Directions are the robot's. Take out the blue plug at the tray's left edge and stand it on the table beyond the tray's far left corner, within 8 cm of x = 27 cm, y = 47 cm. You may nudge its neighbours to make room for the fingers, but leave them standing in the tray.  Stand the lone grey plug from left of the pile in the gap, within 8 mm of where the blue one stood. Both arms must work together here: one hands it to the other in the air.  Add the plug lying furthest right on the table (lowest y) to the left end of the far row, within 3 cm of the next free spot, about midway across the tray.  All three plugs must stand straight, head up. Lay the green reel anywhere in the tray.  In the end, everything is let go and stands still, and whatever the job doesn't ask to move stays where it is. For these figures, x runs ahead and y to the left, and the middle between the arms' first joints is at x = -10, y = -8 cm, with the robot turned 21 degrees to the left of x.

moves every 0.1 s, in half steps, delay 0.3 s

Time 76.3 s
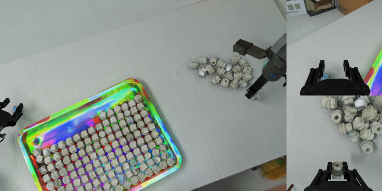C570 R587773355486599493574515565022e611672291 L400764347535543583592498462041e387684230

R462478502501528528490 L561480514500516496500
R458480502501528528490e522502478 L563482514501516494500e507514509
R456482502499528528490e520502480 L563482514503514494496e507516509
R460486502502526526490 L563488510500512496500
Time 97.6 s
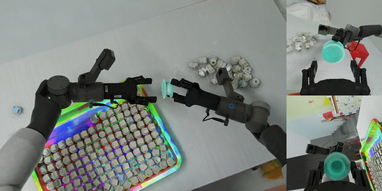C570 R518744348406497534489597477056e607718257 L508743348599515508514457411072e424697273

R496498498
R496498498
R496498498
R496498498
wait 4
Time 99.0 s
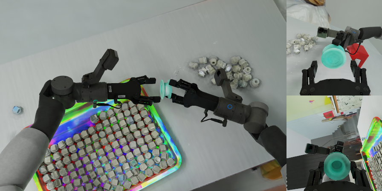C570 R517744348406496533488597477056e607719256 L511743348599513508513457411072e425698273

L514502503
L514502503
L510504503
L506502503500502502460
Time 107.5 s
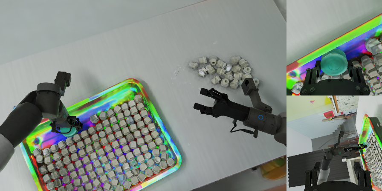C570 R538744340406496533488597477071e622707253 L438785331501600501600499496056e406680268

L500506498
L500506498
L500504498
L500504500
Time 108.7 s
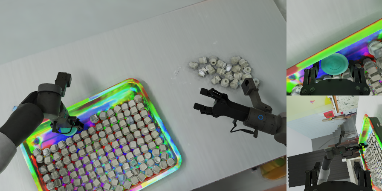C570 R538744340406496533488597477071e622707253 L438787331501600500600499496064e406680268

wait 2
L500478500
L500458500
L499444506
L499442506
L500442504
L498444504
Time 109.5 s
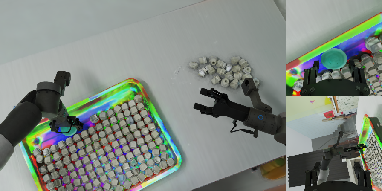C570 R538744340406496533488597477071e622707253 L438783330501600500600499496064e405679268

L498444504
L497444506
L498466504
L498486504
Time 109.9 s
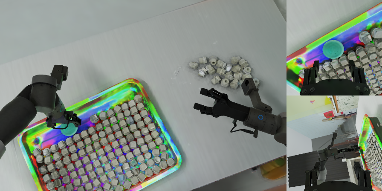C570 R538744340406496533488597477071e622707253 L438771330501600500600499496064e403673266

hold
hold
hold
hold
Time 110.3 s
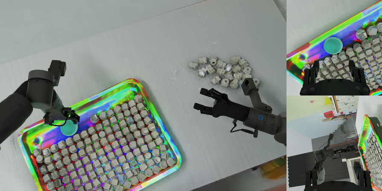C570 R538744340406496533488597477071e622707253 L438766331501600500600499496064e402670266

hold
hold
hold
hold
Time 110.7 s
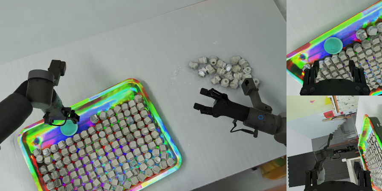C570 R538744340406496533488597477071e622707253 L438765331501600500600499496064e402670266

hold
hold
hold
hold
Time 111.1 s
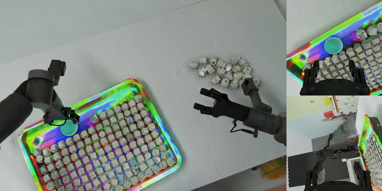C570 R538744340406496533488597477071e622707253 L438765331501600500600499496064e402670266

hold
hold
hold
hold
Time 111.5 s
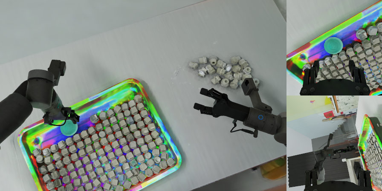C570 R538744340406496533488597477071e622707253 L438765331501600500600499496064e402670266

done
